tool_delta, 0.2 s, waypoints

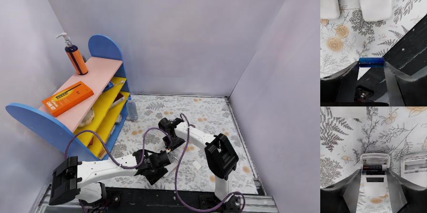R 70 814 351, 12 99 12, 54 3 -84, 43. L -31 779 179, 22 97 13, 59 -2 -81, 43. Camera 859, 1 77 64, 100 -1 0

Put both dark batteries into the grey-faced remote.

R504494473509499500493 L499499498499500500493
